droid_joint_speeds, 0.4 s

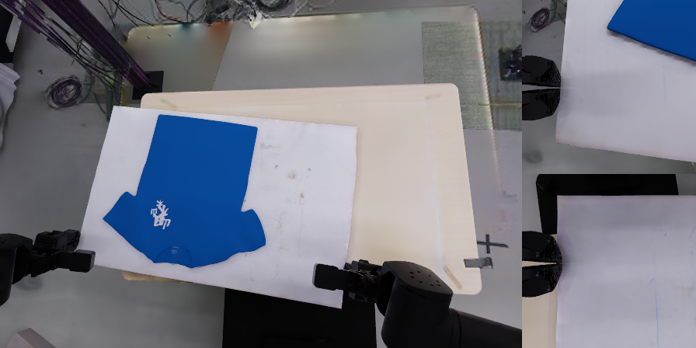R joints -25 -45 77 -124 -9 73 23, 203 -131 23, 0 15 -99, 99 -14 -2, 0. L joints 98 114 20 -65 14 -1 -3, 279 664 18, 20 21 -96, -97 17 -17, 0. Camera 297 -3 881, 20 12 -97, 2 -99 -12

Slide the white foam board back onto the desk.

[0.56, -0.13, -0.39, -0.20, -0.16, 0.04, -0.35, 1.00, -0.02, 0.22, 0.03, 0.04, -0.11, 0.03, -0.03, 1.00]
